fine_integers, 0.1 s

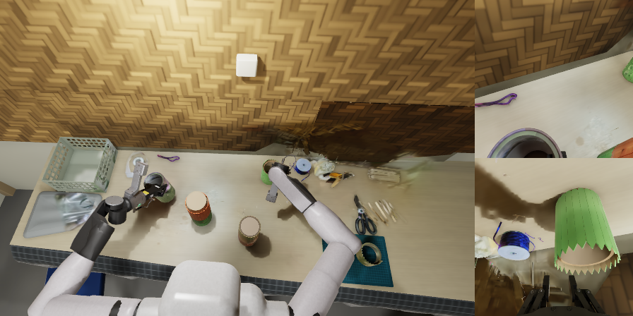R 610 -255 159, 54 -19 -82, 35 94 1, 25. L 483 277 197, 64 -39 -67, -42 -90 12, 10. Camera 52 -47 1259, 48 0 -88, 3 -100 2
60992,-25477,15908,4502,25002,-1326,2498,48252,27697,19694,25894,-5011,11014,970

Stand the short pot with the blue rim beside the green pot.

60995,-25478,15902,4508,25004,-1331,2576,49382,25528,21094,25840,-5752,11007,0
